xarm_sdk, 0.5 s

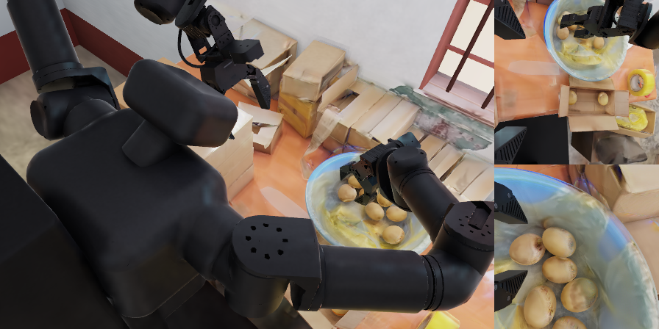R 504 -142 69, 21 29 -94, -23 -92 -33, 64. L 284 43 346, 7 -47 -88, -100 0 -8, 108. Camera -174 -377 1011, 45 42 -79, 69 -73 0
right.set_servo_cartesian([503.6, -141.6, 69.2, -160.5, -7.3, -16.6])
right.set_gripper_position(502)
left.set_servo_cartesian([283.7, 43.0, 346.5, -174.8, -28.1, -92.6])
left.set_gripper_position(850)

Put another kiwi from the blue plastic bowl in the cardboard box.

right.set_servo_cartesian([510.0, -130.7, 29.5, -160.5, -7.2, -16.6])
right.set_gripper_position(452)
left.set_servo_cartesian([283.5, 43.2, 346.2, -174.9, -28.1, -92.5])
